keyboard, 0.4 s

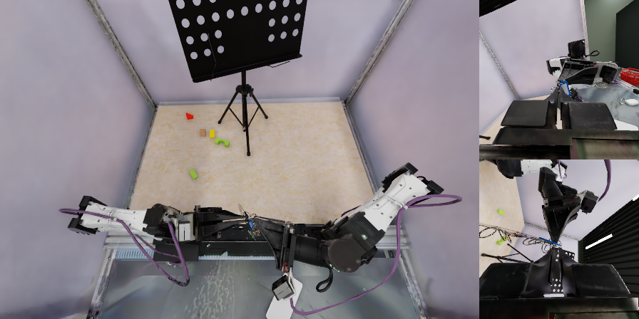R 28 497 93, -97 9 22, -16 -94 -31, 10. L -13 500 104, 89 -46 -6, 7 25 -97, 2. Camera 860, -3 87 48, 100 4 0

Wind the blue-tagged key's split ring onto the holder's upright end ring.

R> d1 f1 x1 L> d1 f1 x2
